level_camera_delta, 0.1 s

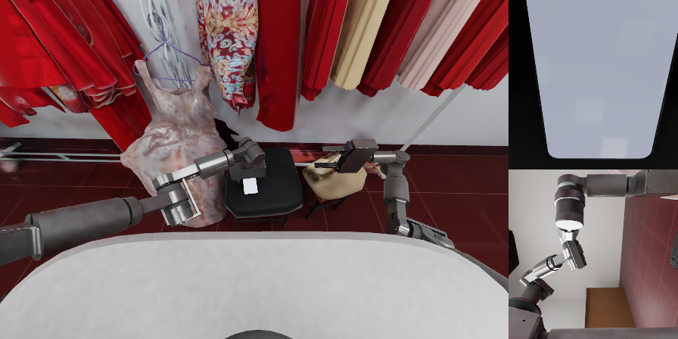R 268 549 425, -100 1 -1, 1 100 0, 94. L -32 814 454, 1 100 0, 99 -1 13, 94. Base. Camera 827, 0 83 56, 100 0 0

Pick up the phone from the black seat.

R500500500500500500499 L499500500500500501466 B500500500
